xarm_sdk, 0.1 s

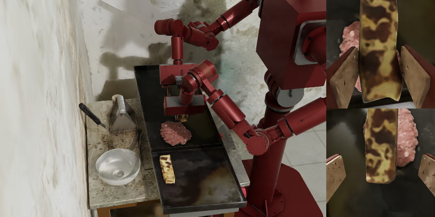R 428 2 188, 2 42 -91, 100 -6 0, 70. L 433 88 175, -3 -49 -87, -100 6 0, 36. Camera 685 1262 1143, -12 -78 -61, -99 15 0
right.set_servo_cartesian([427.7, 2.4, 187.6, -179.8, -24.8, 86.7])
right.set_gripper_position(807)
left.set_servo_cartesian([432.8, 88.2, 174.9, 179.9, -29.5, -93.6])
left.set_gripper_position(409)

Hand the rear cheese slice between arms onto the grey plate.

right.set_servo_cartesian([428.9, 0.9, 191.3, -180.0, -24.7, 86.6])
right.set_gripper_position(805)
left.set_servo_cartesian([433.0, 88.8, 176.2, 180.0, -29.6, -93.5])
left.set_gripper_position(357)
